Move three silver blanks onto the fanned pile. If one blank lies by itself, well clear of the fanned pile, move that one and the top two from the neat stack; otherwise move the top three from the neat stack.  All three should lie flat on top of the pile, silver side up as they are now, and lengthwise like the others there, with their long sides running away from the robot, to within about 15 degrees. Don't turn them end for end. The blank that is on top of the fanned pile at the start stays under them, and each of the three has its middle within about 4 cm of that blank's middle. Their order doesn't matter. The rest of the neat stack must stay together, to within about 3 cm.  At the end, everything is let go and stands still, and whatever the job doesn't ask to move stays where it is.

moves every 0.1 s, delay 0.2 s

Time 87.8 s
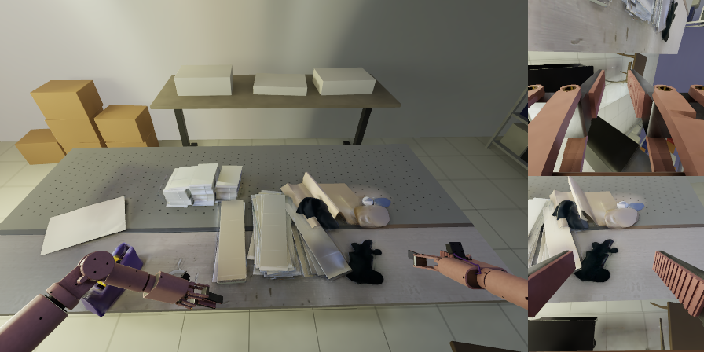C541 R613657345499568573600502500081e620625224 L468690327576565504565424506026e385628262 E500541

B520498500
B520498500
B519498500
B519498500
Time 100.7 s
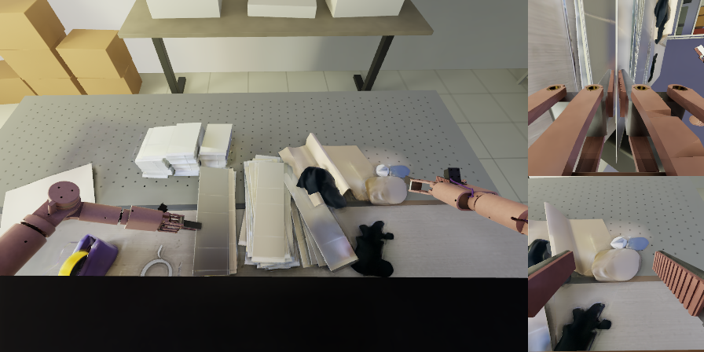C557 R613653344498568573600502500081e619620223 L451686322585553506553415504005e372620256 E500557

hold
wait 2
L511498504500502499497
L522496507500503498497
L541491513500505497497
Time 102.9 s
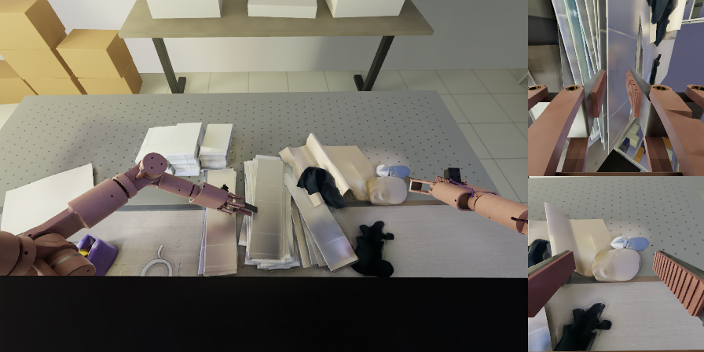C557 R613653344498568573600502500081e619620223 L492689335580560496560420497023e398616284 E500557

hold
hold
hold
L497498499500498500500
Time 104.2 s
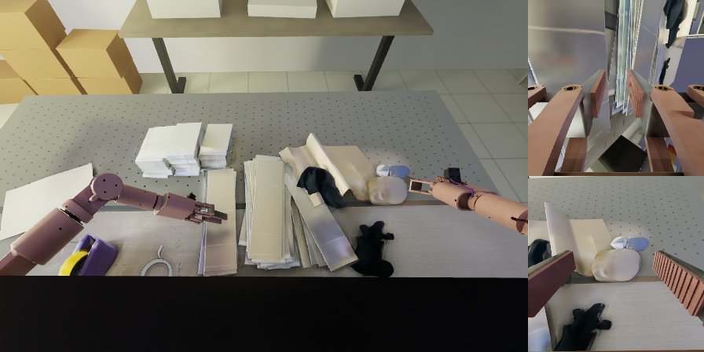C557 R613653344498568573600502500081e619620223 L469688328576565504565424504025e382622265 E500557

L501504501
hold
hold
hold
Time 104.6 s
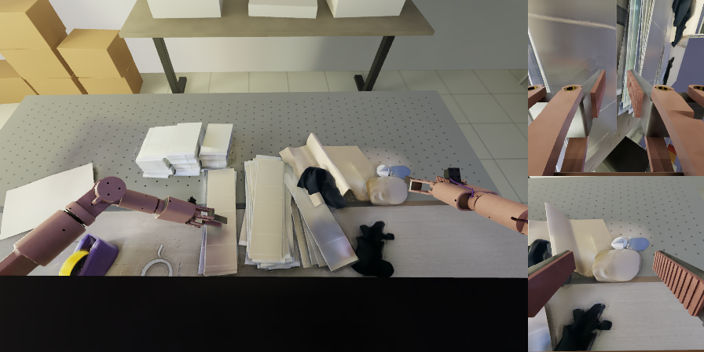C557 R613653344498568573600502500081e619620223 L468691327576565504565424505025e382622265 E500557

L501505504501498500500
L501509508
L501510504
L501510501
L500508500
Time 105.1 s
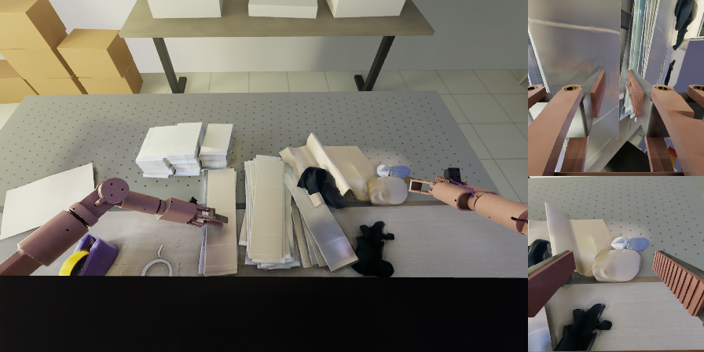C557 R613653344498568573600502500081e619620223 L469694329576565505565424505025e383622265 E500557

L500505501
L499503495
L499501490
L495502488
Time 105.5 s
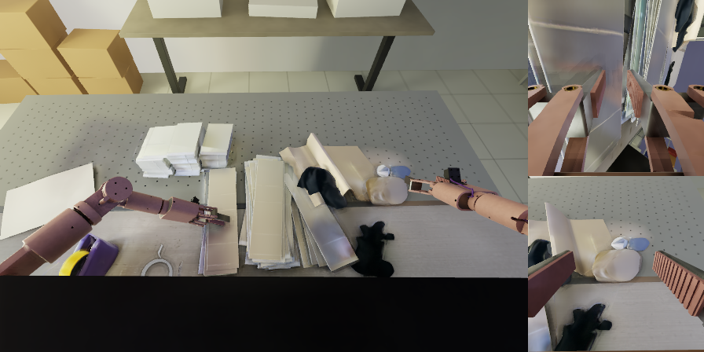C557 R613653344498568573600502500081e619620223 L470695330577564506564423505025e384622266 E500557

L492502487
L488502488
L484502490
L482502493
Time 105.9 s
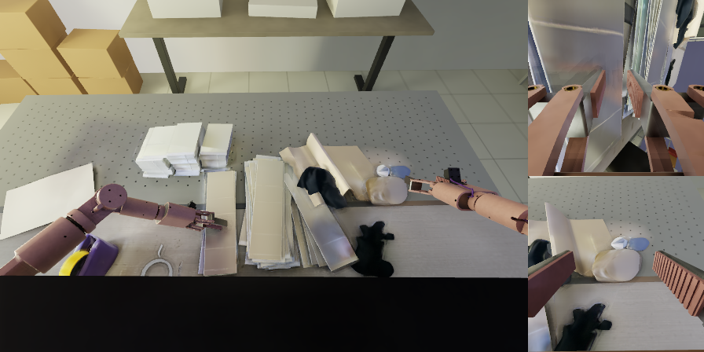C557 R613653344498568573600502500081e619620223 L468695326577564507564423505025e382622262 E500557

L481502495
L485494498500499499500
L490488499500499498500
L474491497500500495500
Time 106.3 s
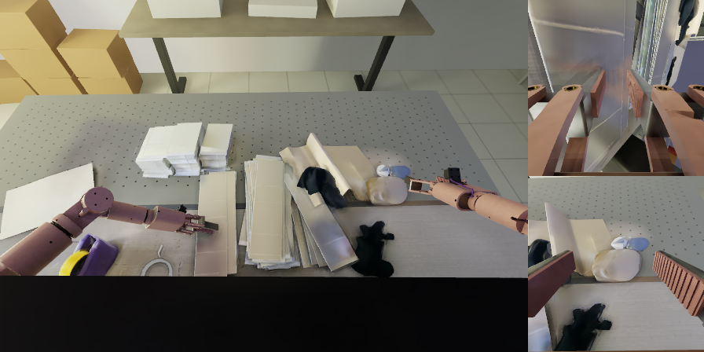C557 R613653344498568573600502500081e619620223 L460695323577564507564423505024e377622259 E500557

L456496495500500492500
L456504497500499493500
L462509498501499494500
L481507499500499496500
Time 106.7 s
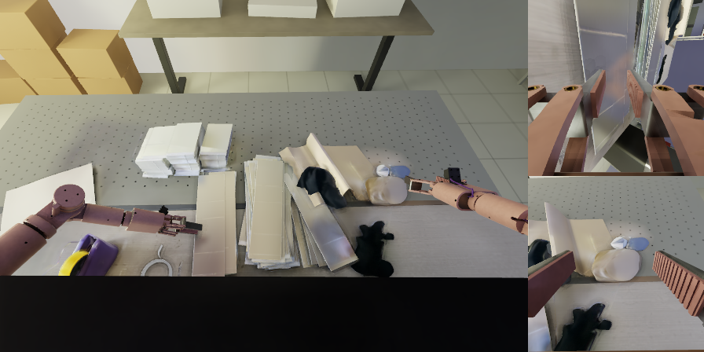C557 R613653344498568573600502500081e619620223 L447692322582557507557418505025e369619257 E500557

L499503501
L506504501
L509505501
L506503501
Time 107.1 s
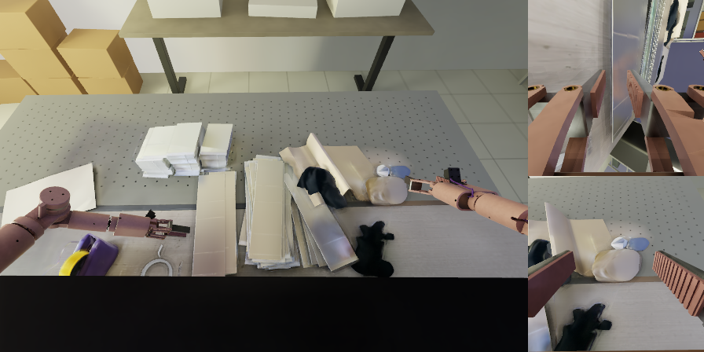C557 R613653344498568573600502500081e619620223 L440695321584553507553415505025e366618258 E500557

hold
hold
hold
L502502500
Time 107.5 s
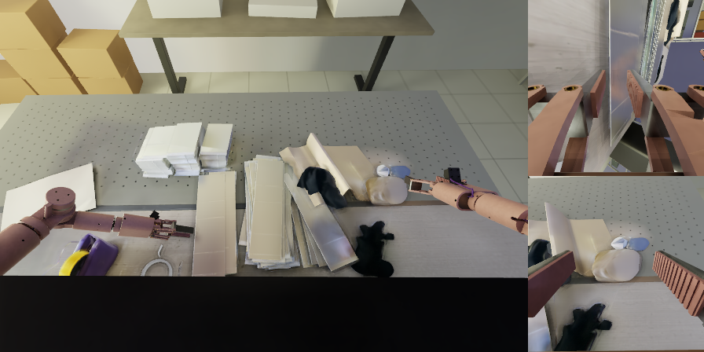C557 R613653344498568573600502500081e619620223 L442695321585553507552415505025e367618259 E500557

L504503501
L508504501
L510505501
L510505500
L509505501
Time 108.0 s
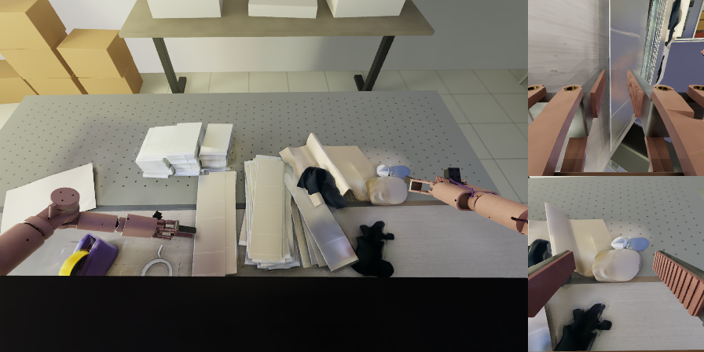C557 R613653344498568573600502500081e619620223 L445697321585553507553415505025e369619260 E500557

L506501501500500500486
L504497500500500500486
L502496500500500500486
L502495500500500500494
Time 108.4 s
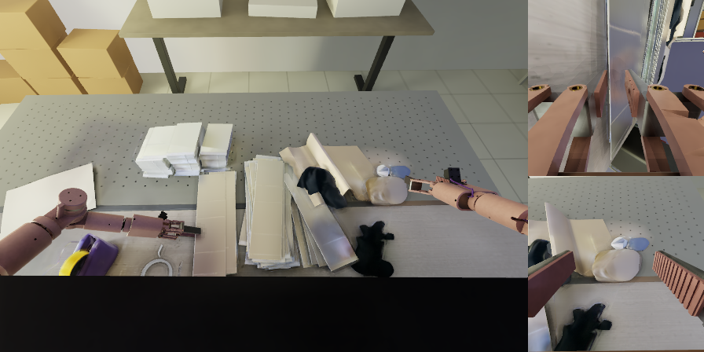C557 R613653344498568573600502500081e619620223 L448698322585553507553415505016e371620260 E500557

L502493500500500500493
L502492499
L504483499
L506474498
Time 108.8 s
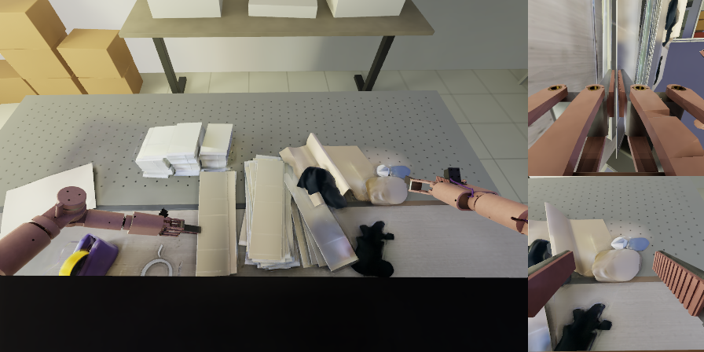C557 R613653344498568573600502500081e619620223 L449695322585553508552415505003e370620259 E500557

L506478498
L504484498
L501492499
hold
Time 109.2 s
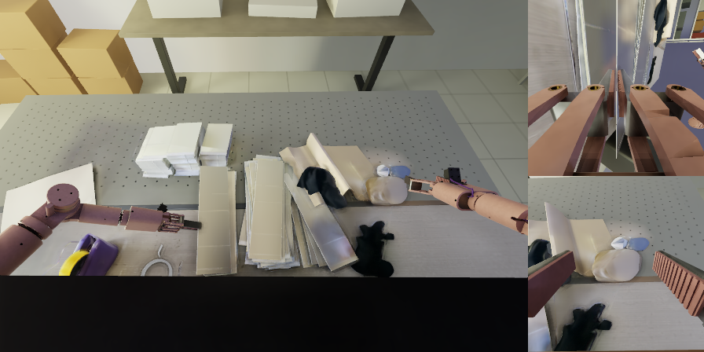C557 R613653344498568573600502500081e619620223 L451685322585553508552415505003e369619255 E500557

hold
hold
L510498503500502500498
L519496506500503501498
L537490513500506501498
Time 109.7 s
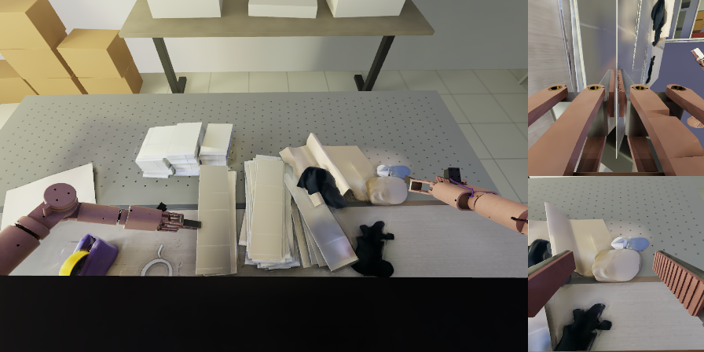C557 R613653344498568573600502500081e619620223 L452684321584553507553415505003e369619256 E500557

L552486518500509501498
L554487521501508500498
L550493520501506500498
L543504518500503500498
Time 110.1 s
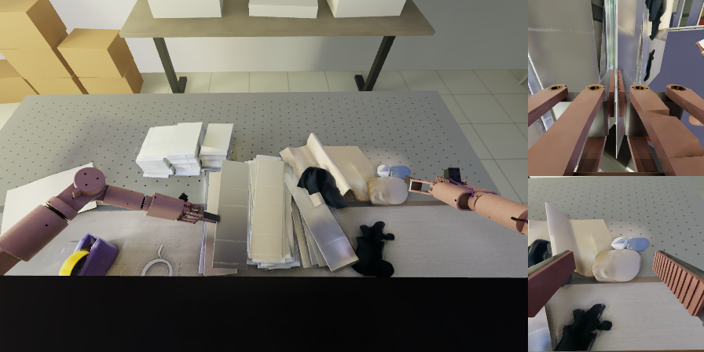C557 R613653344498568573600502500081e619620223 L469681327584555499555416500003e377620268 E500557

L537513517
L530514514
L524514510
L514513505500500500514
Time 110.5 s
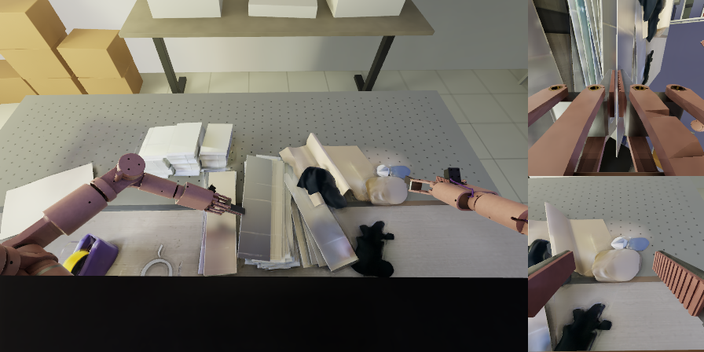C557 R613653344498568573600502500081e619620223 L486684333583555495555416498003e390618281 E500557

L508511501
L505506500500500499506
L504501500
L498498501500500505510
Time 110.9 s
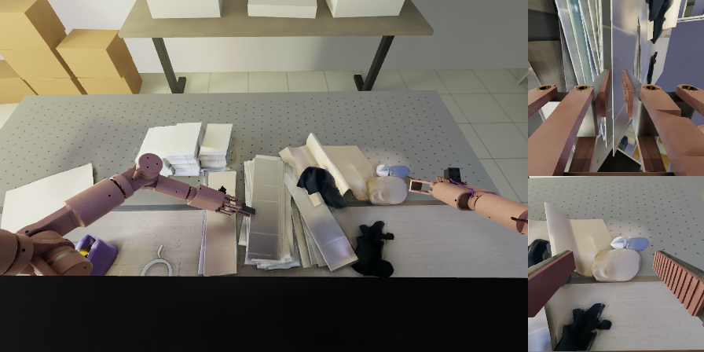C557 R613653344498568573600502500081e619620223 L492690334583555495555416497014e396616285 E500557

L492496501501500510512
L491497499501501509509
L492498499500501506500
L496499500
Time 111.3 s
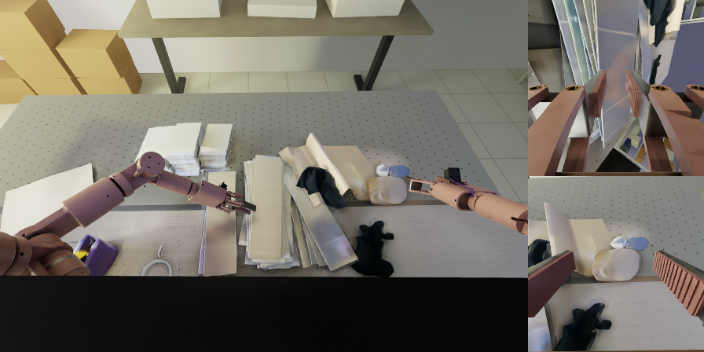C557 R613653344498568573600502500081e619620223 L491688336579561496561421497023e396616285 E500557

hold
hold
hold
hold
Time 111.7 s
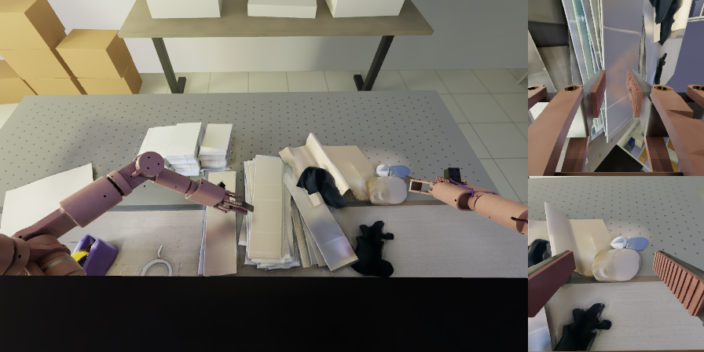C557 R613653344498568573600502500081e619620223 L489687336576564495564423497024e394616284 E500557

L497498500
L494496500
L484486499
L475478496
L470471490
L469466484
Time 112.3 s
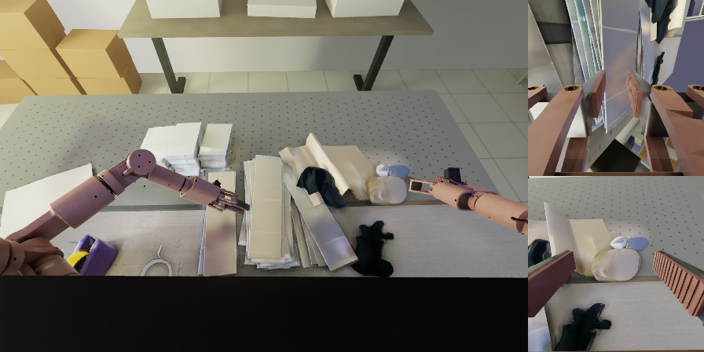C557 R613653344498568573600502500081e619620223 L485682335577564495564423497024e390617282 E500557

L469464482
L469465482
L479478488
L489489495
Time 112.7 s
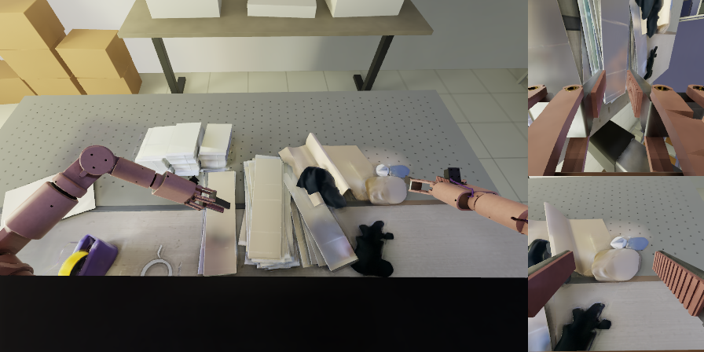C558 R613653344498568573600502500081e619620223 L471667329576564495564424497024e378618276 E500557

L495496498
hold
hold
hold
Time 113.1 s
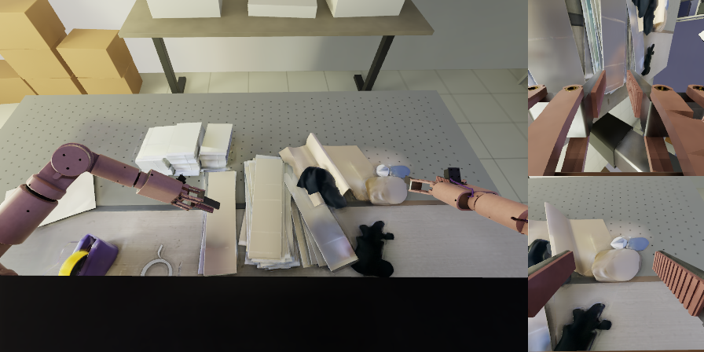C558 R613653344498568573600502500081e619620223 L467662326576565495564424496024e374618273 E500557

hold
hold
hold
hold
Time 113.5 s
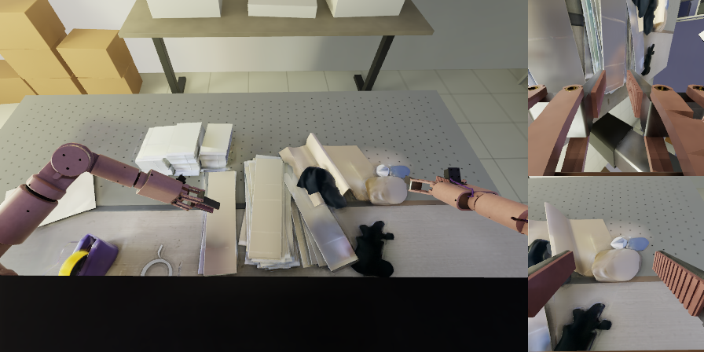C558 R613653344498568573600502500081e619620223 L467662326576565495564424496024e374618273 E500557

hold
hold
hold
hold
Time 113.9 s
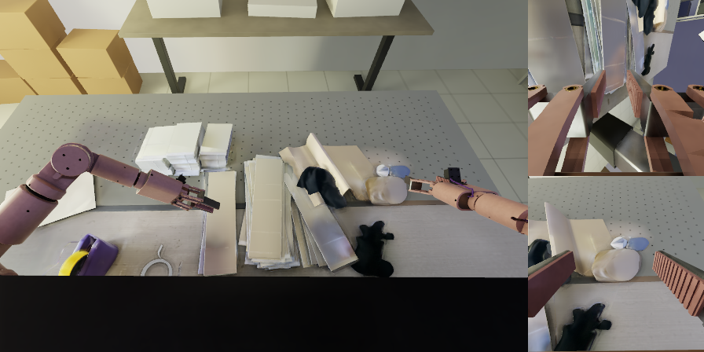C558 R613653344498568573600502500081e619620223 L467662326576565495564424496024e374618273 E500557

hold
hold
hold
hold
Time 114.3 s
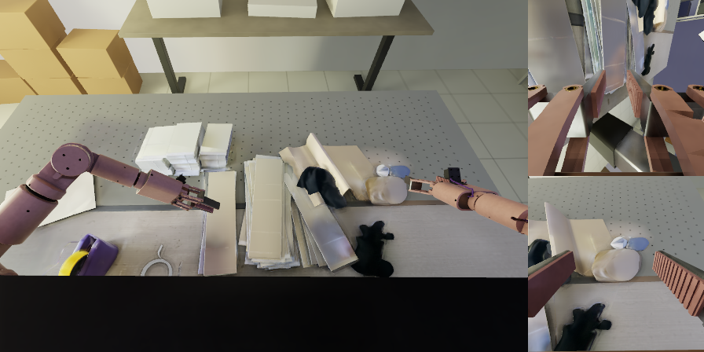C558 R613653344498568573600502500081e619620223 L467662326576565495564424496024e374618273 E500557

done
